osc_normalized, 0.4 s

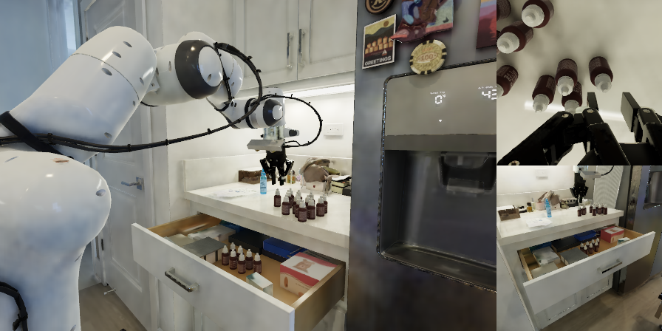R 779 -118 97, 16 -3 -99, 24 97 1, 29. Camera -183 -369 278, 93 36 -12, 36 -93 0

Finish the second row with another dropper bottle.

[0.001, -0.003, -0.002, 0.000, 0.000, 0.000, 0.34]
